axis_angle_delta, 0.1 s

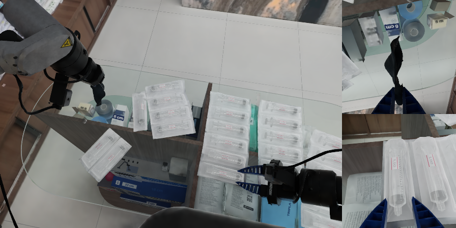R 280 -171 12, 7 81 -58, 100 -9 0, 29. L 460 324 133, 19 2 -98, 16 99 5, 8. Camera 130 20 730, 41 7 -91, 18 -98 0

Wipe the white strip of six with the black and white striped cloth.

right position: 0.0 0.0 0.0; gripper: 0.0
left position: 0.5 1.9 -0.8; rotation: 0.00 0.21 0.98 2.9; gripper: 0.0
